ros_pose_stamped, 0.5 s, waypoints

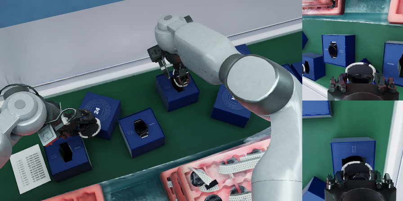R 688 -353 112, 14 -21 -97, 99 5 14, 65. L 573 -4 156, 17 -43 -89, -12 89 -45, 65. Camera 99 -49 1036, 49 -16 -86, -32 -95 0
right_pose: {position: {x: 0.6878, y: -0.3533, z: 0.1117}, orientation: {x: 0.687, y: 0.715, z: -0.027, w: 0.127}}
right_gripper: {position: 0.0647}
left_pose: {position: {x: 0.5727, y: -0.0041, z: 0.1564}, orientation: {x: -0.077, y: 0.968, z: -0.227, w: 0.070}}
left_gripper: {position: 0.0645}

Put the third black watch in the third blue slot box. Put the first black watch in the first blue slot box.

right_pose: {position: {x: 0.6875, y: -0.3537, z: 0.1117}, orientation: {x: 0.688, y: 0.714, z: -0.027, w: 0.127}}
right_gripper: {position: 0.0512}
left_pose: {position: {x: 0.5618, y: 0.0086, z: 0.1564}, orientation: {x: 0.108, y: 0.968, z: -0.202, w: 0.100}}
left_gripper: {position: 0.0507}
